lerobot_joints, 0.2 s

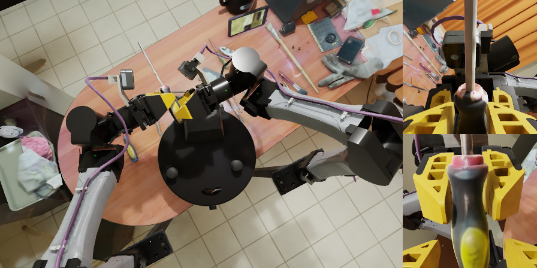R joints 24 94 54 39 -68 60, 306 -8 273, -3 100 -1, 48 0 -88, 51. L joints -24 98 62 37 63 -61, 342 0 293, 6 -100 0, -50 -3 87, 23. Camera 148 10 775, 16 -8 -98, -44 -90 0
{"right_j1.pos": 23.8, "right_j2.pos": 94.1, "right_j3.pos": 54.0, "right_j4.pos": 38.6, "right_j5.pos": -67.8, "right_j6.pos": 59.9, "right_grip.pos": 55, "left_j1.pos": -23.6, "left_j2.pos": 97.7, "left_j3.pos": 61.5, "left_j4.pos": 37.1, "left_j5.pos": 63.2, "left_j6.pos": -61.0, "left_grip.pos": 25}

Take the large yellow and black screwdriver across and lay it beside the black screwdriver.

{"right_j1.pos": 21.3, "right_j2.pos": 92.0, "right_j3.pos": 52.5, "right_j4.pos": 36.3, "right_j5.pos": -69.4, "right_j6.pos": 58.0, "right_grip.pos": 56, "left_j1.pos": -21.3, "left_j2.pos": 95.9, "left_j3.pos": 59.6, "left_j4.pos": 37.1, "left_j5.pos": 65.5, "left_j6.pos": -61.1, "left_grip.pos": 0}
